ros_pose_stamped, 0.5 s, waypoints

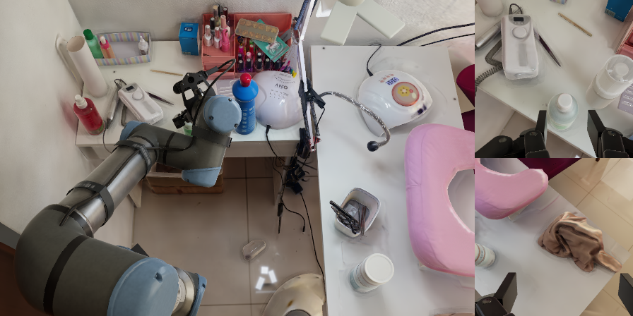R 379 -368 418, 47 -2 -88, -2 -100 1, 88. L 408 504 186, 13 58 -81, 98 -21 0, 38. Camera 67 -23 1240, 29 30 -91, 72 -70 0
right_pose: {position: {x: 0.3788, y: -0.3683, z: 0.4179}, orientation: {x: 0.970, y: -0.010, z: 0.244, w: 0.008}}
right_gripper: {position: 0.0876}
left_pose: {position: {x: 0.4079, y: 0.5040, z: 0.1865}, orientation: {x: -0.740, y: -0.596, z: -0.242, w: 0.195}}
left_gripper: {position: 0.0385}

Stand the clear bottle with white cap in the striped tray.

left_pose: {position: {x: 0.4151, y: 0.5340, z: 0.1418}, orientation: {x: -0.740, y: -0.596, z: -0.242, w: 0.195}}
left_gripper: {position: 0.0384}
